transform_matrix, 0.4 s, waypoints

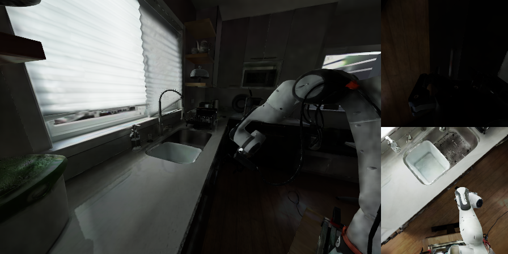R 562 -120 -110, 39 29 -88, 72 51 48, 84. Camera 138 549 433, 76 -58 -29, -60 -80 3
matrix: -0.583 0.715 0.385 0.562 0.812 0.507 0.288 -0.120 0.011 0.481 -0.877 -0.110; gripper: 0.084

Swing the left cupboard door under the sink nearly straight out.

matrix: -0.531 0.713 0.458 0.593 0.847 0.444 0.291 -0.138 0.004 0.543 -0.840 -0.139
